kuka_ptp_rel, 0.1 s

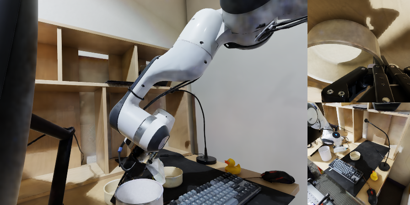R joints 11 43 16 -107 72 173 -108, 638 288 34, 33 45 -83, -82 56 -2, 6. Camera 111 450 331, 84 -54 5, -54 -84 -5

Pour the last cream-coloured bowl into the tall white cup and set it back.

PTP_REL {A1 -0.37, A2 0.04, A3 0.40, A4 -0.07, A5 -0.12, A6 0.23, A7 0.00}
GRIP(0.0)
